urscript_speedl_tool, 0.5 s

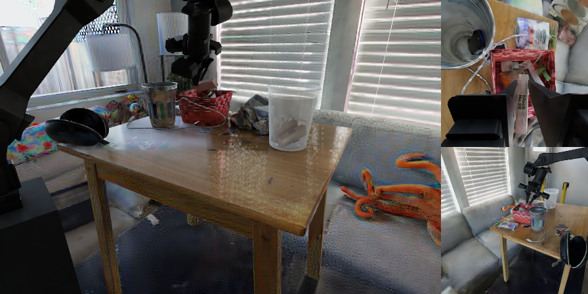R -68 103 774, -10 91 40, 42 -32 85, 12. Camera 229, 0 37 93, 100 1 0

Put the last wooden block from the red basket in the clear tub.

speedl(in_tool([-0.085, -0.029, -0.123, -0.16, -0.10, 1.09]), a=5)
rq_move(255)
